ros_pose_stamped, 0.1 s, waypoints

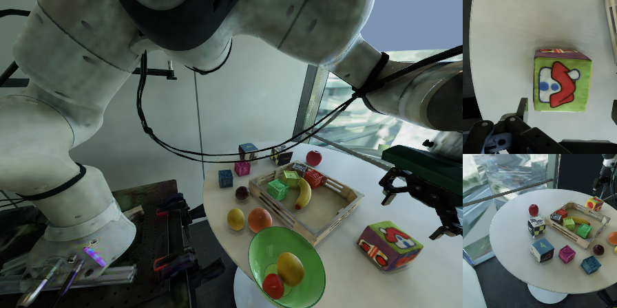R 698 -295 132, 0 1 -100, 13 99 1, 88. Camera 226 -364 427, 33 81 -48, 93 -36 2
pose: {position: {x: 0.6983, y: -0.2949, z: 0.1323}, orientation: {x: -0.063, y: -0.998, z: -0.004, w: 0.000}}
gripper: {position: 0.0882}

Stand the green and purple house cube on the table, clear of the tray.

pose: {position: {x: 0.6980, y: -0.2958, z: 0.1302}, orientation: {x: -0.067, y: -0.998, z: 0.000, w: 0.000}}
